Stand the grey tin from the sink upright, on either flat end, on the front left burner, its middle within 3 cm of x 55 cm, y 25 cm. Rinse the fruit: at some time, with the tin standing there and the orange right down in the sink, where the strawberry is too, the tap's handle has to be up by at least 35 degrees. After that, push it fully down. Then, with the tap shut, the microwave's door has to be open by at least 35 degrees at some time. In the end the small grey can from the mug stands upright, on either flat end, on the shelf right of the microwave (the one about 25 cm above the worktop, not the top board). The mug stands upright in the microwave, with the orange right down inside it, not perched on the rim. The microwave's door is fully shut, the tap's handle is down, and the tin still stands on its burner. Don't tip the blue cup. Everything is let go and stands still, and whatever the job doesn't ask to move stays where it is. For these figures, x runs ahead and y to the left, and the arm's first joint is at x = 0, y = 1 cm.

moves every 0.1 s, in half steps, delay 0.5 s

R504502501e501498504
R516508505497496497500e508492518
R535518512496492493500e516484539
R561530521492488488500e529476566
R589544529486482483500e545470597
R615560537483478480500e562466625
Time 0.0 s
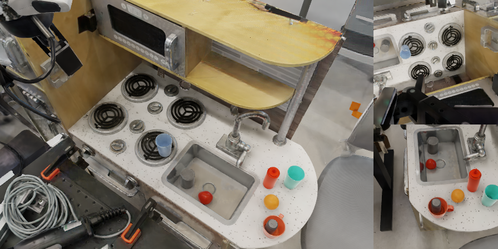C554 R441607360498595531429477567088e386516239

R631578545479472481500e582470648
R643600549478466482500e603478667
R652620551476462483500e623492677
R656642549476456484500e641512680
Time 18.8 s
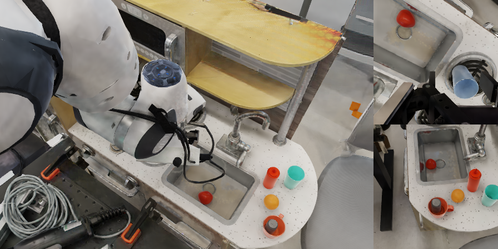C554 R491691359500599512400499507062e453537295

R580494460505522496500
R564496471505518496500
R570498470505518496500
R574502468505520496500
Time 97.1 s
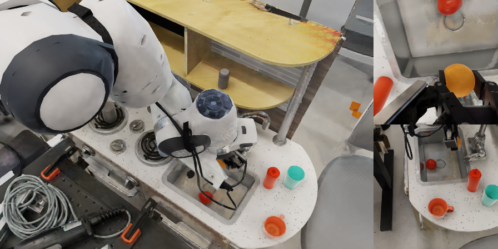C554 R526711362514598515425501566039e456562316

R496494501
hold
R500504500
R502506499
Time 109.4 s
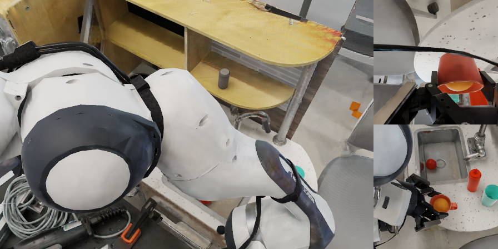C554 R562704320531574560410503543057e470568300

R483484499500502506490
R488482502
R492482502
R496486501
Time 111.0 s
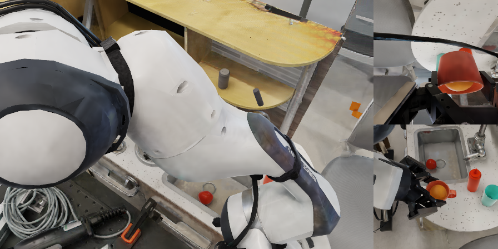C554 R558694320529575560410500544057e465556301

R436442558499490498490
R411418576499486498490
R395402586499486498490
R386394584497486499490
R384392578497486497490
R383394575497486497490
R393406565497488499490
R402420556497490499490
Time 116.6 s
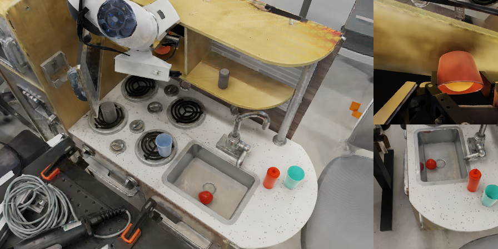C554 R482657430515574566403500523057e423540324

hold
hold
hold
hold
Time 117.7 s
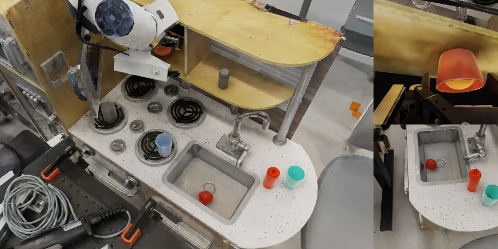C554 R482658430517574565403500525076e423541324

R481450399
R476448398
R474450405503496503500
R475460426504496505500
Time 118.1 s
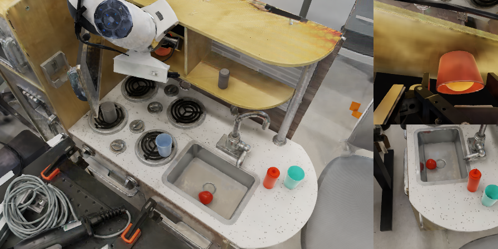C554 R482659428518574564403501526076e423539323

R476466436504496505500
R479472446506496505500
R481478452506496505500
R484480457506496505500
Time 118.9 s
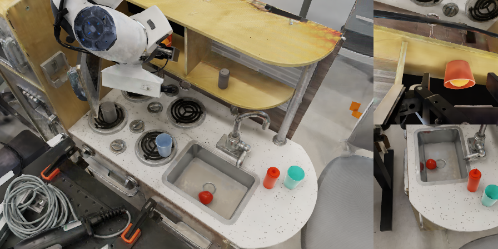C554 R480650409519575563404502526076e420528311

R487482473505498503500
R489484478506498505500
R490486482506498505500
R491488486506496505500
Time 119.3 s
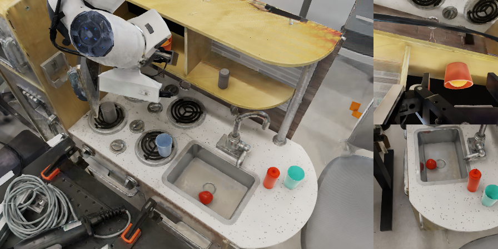C554 R480649405519575563403502526076e419526308

R492490488503496503500
R492490488
R493490490
R493490490
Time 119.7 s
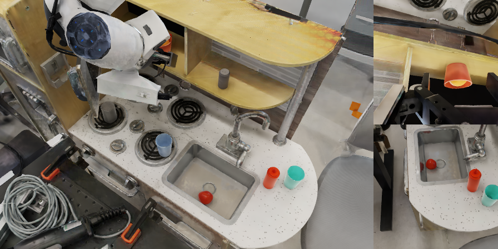C554 R479648403519575563403502526076e419524306

R493492492
R494494495
R496498499
hold
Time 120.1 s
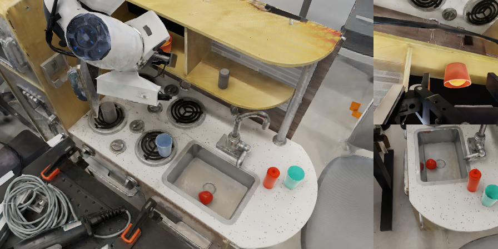C554 R479648403518575564403502525076e419524305

R499504504
R499504504
R499504504
R499504504
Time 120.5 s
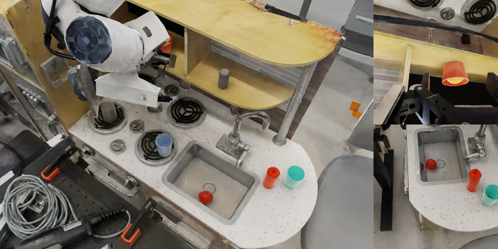C554 R478646402517574565403501524076e418523303

R501504504
R501504504
R503504501
R503504501
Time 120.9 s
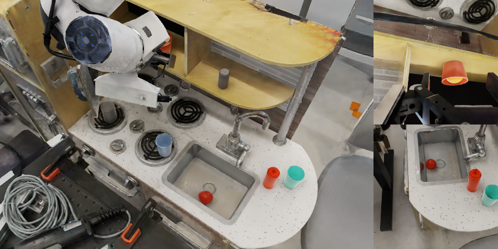C554 R478646402516574565403500524076e418522303

R504504501
R504504501
R504504501
R505502503
R505500503
R503500503
hold
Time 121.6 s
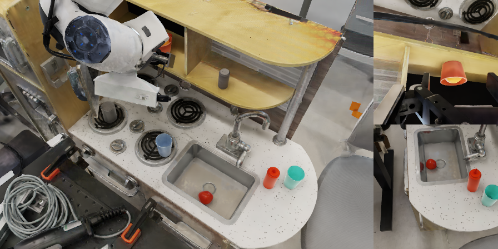C554 R478647402516574565403500524076e418522303

hold
hold
hold
hold
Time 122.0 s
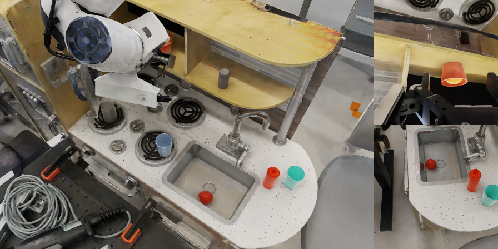C554 R478647402516575565403500524076e418523304

R495470491494500502500
R488442483490498503500
R476418478487496504500
R469420476491496505500
R466416465491496505500
R468434458492498507500
R465440455488500508477
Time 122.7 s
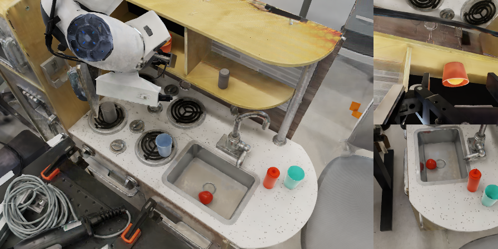C554 R479646402516577562403501524076e418522303

R458448454488504508477
R453446456484504509481
R446452456485506511492
R436452457481510514467
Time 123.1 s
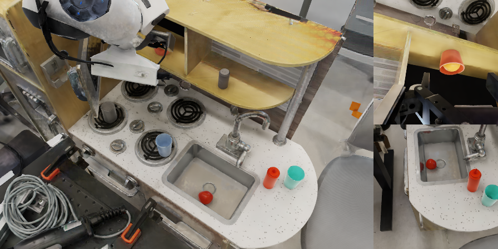C554 R477634403515580558402502522076e415518296

R439462452481514514467
R427454449475522514469
R420460446471530515464
R413462444468538518474
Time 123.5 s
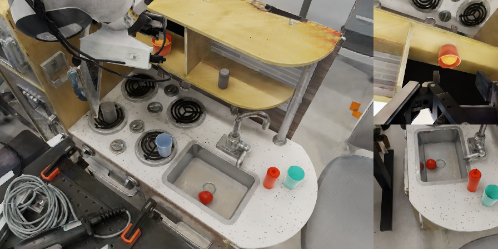C554 R475626401515584553403503524052e412515288

R414470445470544518481
R417478449474548517491
R424488453475550514500
R427496454477550514500
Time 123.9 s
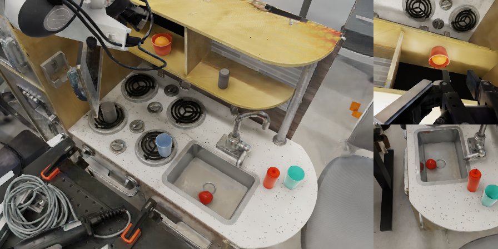C554 R465620400514589543405500532019e410513280

R429500453477552514500
R431500455477552514500
R431500455477552514500
R432498457476550512500
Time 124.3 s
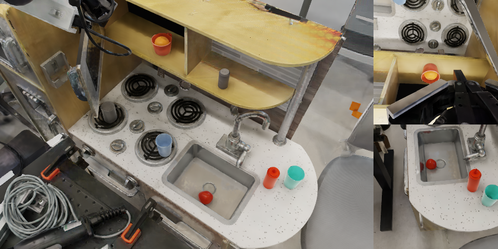C554 R451616396513595529415496552000e406511274

R437522459478546511500
R442546462480542510500
R462546466484528509500
R493564473487516506500
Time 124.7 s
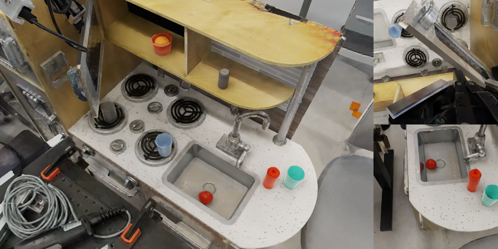C554 R438616393511598518431495572000e403511273

R522576476490506503500
R529568478492504500500
R556552484497498497500
R578530488500492494500
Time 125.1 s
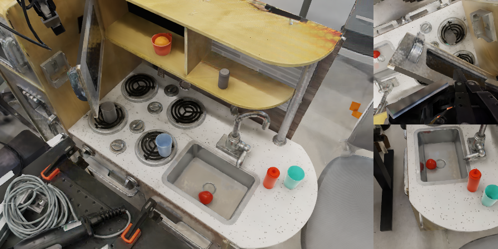C554 R429619390509599509447497585000e403511275

R582516489501488491500
R591508490505480488500
R594508493506474486500
R586508494506474486500
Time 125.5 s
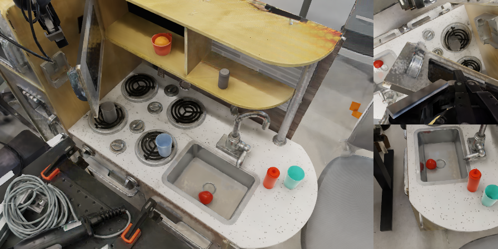C554 R431628390509599507449499586000e404512279

R588512500507472483500
R590512505509468482500
R582514506508470485500
R584514513508470485500
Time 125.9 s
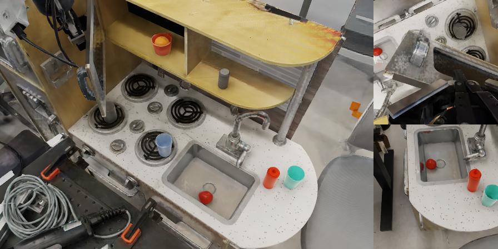C554 R442629391513599511444498583000e407512281

R586512519510470484500
R578512522508472485500
R579512530508472487500
R573510533507476487500
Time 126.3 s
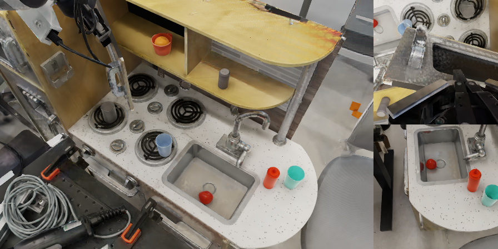C554 R456629395519596521433498574000e410513283

R564510530505480490500
R555510529502486493500
R548510527499490496500
R541508523497494499500
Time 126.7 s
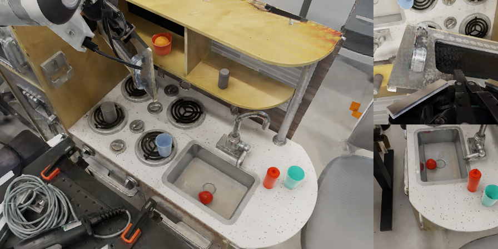C554 R467629400523593530423498564000e413515287

R530508516
R526508511
R523508505
R519508500
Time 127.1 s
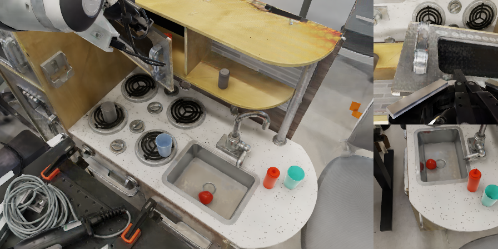C554 R475630405525590535419500558000e417517291

R518506498
R516508499
R519506500
R519508500
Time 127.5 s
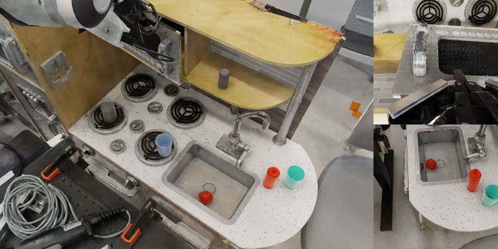C554 R478630409525590536418500558000e419518294

R518508498
R518508498494498502500
R515508493494498502500
R512506492494498502500
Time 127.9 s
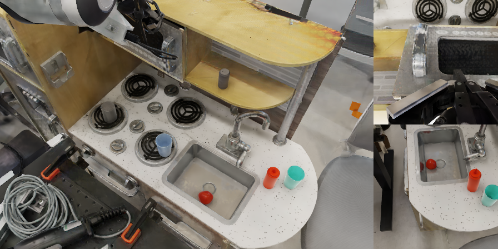C554 R479630410525590536418500557000e420519295

R512506492494498502500
R512506492494498502500
R512506492
R512506492
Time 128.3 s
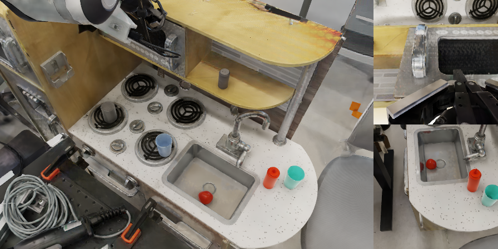C554 R480630412525590537418500557000e420519296

R512506492
R509504495
R504502499
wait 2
R485488480
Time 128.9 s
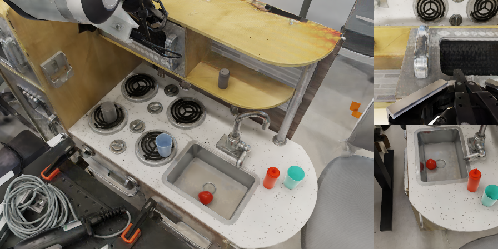C554 R481630411525590535418500557000e421520296

R470478459
R459444442502500499540
R447414426500500500540
R443392419500500500540
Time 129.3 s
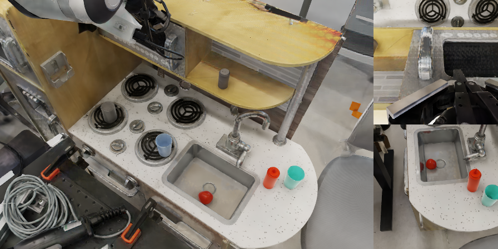C554 R482631410524591534417501556000e421520296

R441382418498500501540
R451416430498500501540
R459454444498500501540
R470490457499500503540
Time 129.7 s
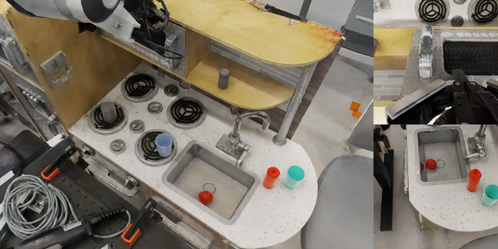C554 R481627409524590535418500557013e418518292

R475510466499500503536
R479514473499500503526
R480510477498500501516
R483502480500500500507
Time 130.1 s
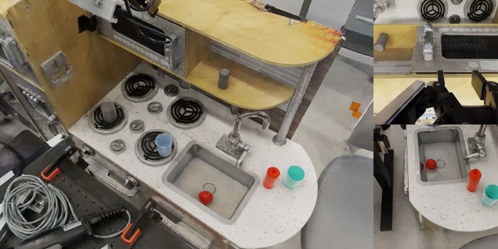C554 R477612403525590535418500557047e412513283

R488496487
R491492492
R497494497
hold
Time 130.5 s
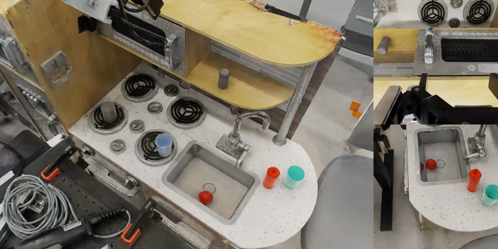C554 R475612400524591534417500557088e410513280

R503502503
R504504505
R502504506
R502502506
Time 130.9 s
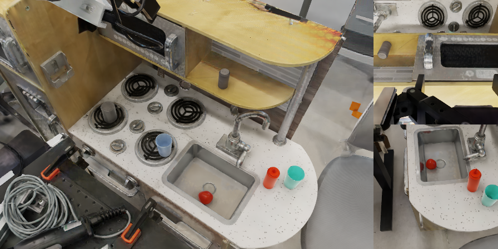C554 R473612398524591534417501556088e409512278

R502502506
R502502506
R504502505
R504502505
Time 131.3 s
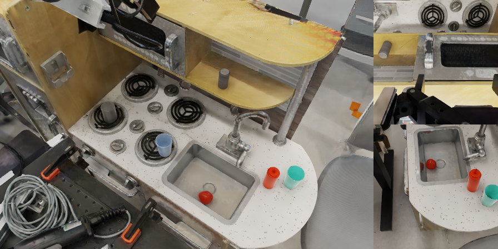C554 R473612398524591535417500556088e409512277

R504502505
R504500505
R504500505
R503498503
R503498503
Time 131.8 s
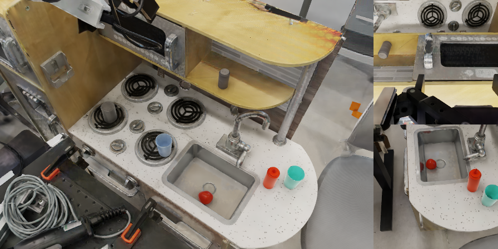C554 R473612398524591535417500557088e409512277

hold
hold
hold
hold
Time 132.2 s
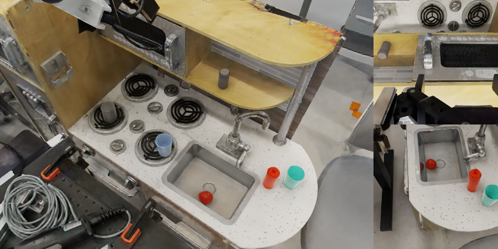C554 R473612398524591535418500557088e409512278

hold
hold
hold
hold
